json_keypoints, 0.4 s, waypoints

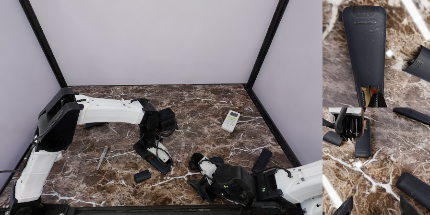R 129 -125 55, 54 62 -58, 76 -65 0, 57. L 222 52 29, -2 5 -100, -80 60 4, 4. Camera -174 -20 663, 73 3 -68, 4 -100 -1
{"right": {"points": [64.7, -198.6, 124.4, 99.9, -99.6, 54.9, 158.0, -150.0, 55.1]}, "left": {"points": [224.5, 46.1, 149.2, 212.3, 58.9, 29.9, 231.7, 44.2, 28.8]}}

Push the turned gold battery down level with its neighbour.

{"right": {"points": [64.9, -199.6, 123.5, 99.4, -99.5, 54.8, 158.6, -150.3, 54.9]}, "left": {"points": [224.0, 51.4, 167.9, 217.6, 63.7, 48.1, 236.7, 49.0, 48.0]}}
